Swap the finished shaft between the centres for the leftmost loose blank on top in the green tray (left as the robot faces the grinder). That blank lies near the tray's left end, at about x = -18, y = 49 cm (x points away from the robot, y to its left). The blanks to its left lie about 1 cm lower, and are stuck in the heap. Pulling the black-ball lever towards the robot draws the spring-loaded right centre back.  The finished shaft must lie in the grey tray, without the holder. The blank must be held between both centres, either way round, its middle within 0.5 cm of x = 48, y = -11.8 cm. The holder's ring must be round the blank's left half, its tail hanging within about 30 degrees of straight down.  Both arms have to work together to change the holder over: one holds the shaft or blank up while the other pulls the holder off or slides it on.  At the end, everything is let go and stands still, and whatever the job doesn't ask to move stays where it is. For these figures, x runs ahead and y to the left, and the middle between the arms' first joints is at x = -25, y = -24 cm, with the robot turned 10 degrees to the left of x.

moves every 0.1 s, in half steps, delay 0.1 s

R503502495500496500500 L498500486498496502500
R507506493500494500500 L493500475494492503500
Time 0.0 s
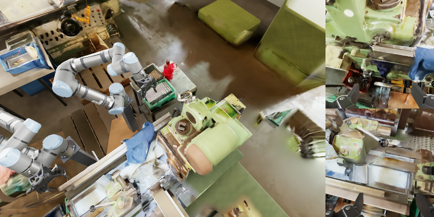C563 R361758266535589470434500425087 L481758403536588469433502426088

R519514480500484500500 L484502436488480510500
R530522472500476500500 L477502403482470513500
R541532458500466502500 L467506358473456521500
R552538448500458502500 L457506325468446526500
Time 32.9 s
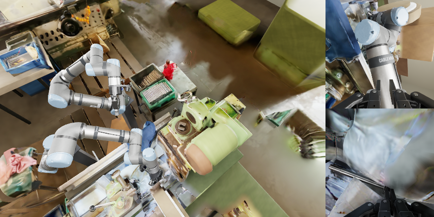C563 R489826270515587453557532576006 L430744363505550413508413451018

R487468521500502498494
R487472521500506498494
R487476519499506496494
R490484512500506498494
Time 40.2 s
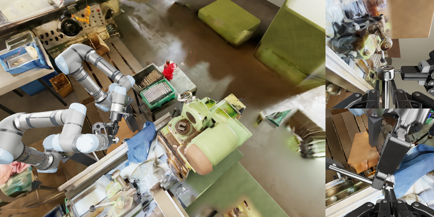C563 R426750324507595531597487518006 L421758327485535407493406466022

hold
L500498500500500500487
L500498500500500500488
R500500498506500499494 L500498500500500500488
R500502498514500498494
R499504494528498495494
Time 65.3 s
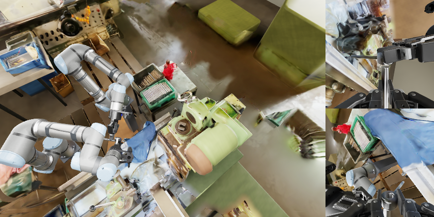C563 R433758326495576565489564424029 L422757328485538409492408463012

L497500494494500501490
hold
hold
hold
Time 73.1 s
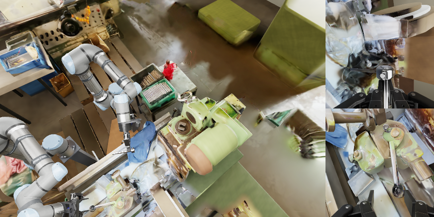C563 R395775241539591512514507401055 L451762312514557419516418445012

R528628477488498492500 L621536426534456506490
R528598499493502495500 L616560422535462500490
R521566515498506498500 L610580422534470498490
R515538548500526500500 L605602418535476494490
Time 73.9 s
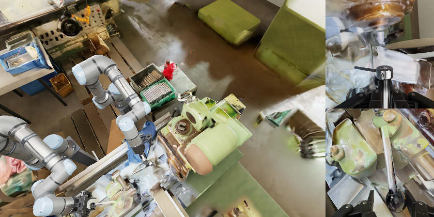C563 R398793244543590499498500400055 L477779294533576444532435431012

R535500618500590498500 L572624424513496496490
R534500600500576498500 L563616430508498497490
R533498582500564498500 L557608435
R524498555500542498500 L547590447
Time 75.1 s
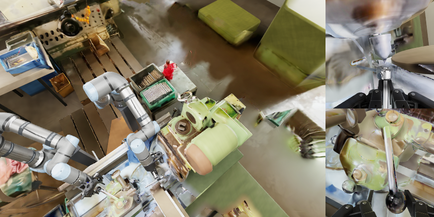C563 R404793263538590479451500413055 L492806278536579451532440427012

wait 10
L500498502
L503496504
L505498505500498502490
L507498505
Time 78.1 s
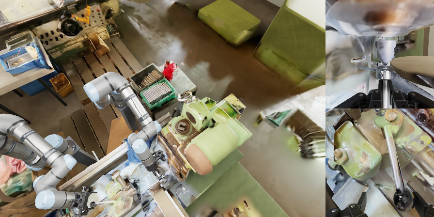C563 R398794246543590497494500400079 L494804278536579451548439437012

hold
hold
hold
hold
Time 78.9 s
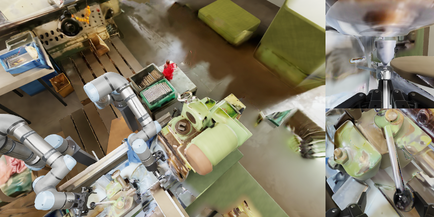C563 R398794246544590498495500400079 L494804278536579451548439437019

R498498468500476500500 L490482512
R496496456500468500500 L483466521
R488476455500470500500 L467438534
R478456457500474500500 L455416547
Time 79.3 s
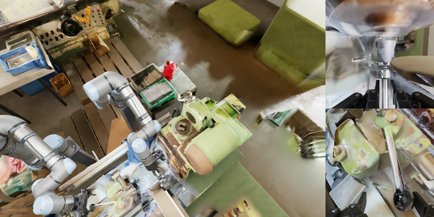C563 R398793242544590503505500400079 L493802279536579451548439437021

R467434463500482500500 L447402554500498498500
R460420467500488500500 L441396557
R461424474500492500500 L451416545
R466432478500494500500 L463440533
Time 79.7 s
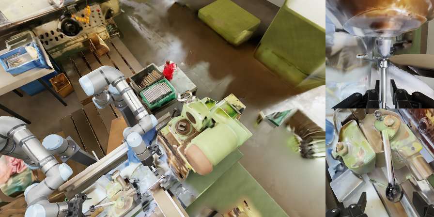C563 R395786239544590506512500401079 L488792285537579451548439437021

R475452486 L477464520
R484470491 L488480510
R489484494 L493490505
R493492497 L496496503
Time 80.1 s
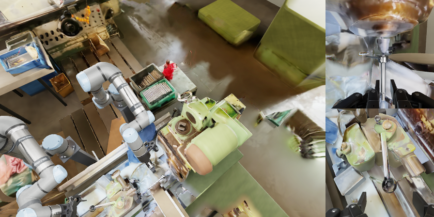C563 R392780237544590507514500401079 L485786288537579451548438437021

R496496499
hold
hold
hold
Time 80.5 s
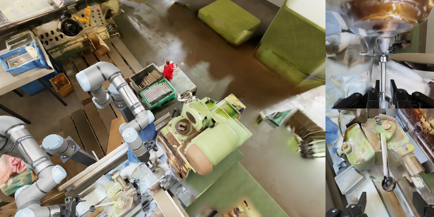C563 R391779236544590507515500401079 L484786288537579451548438437021

hold
hold
hold
hold
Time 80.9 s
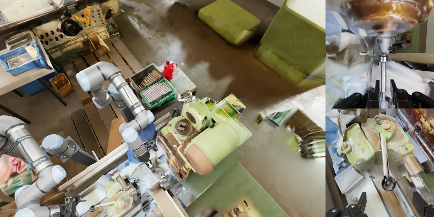C563 R391779236543590507515500401079 L484786288537579451548438437021

hold
hold
hold
hold
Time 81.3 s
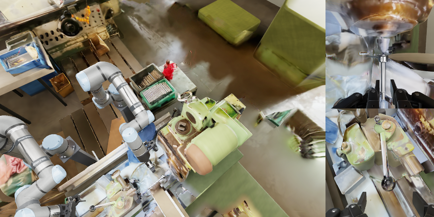C563 R391779236543590506514500401079 L484786288537579451548438438021

hold
hold
hold
hold
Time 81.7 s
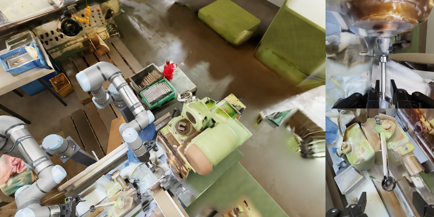C563 R391779236543590507514500401079 L484786288537579451548438437021

done
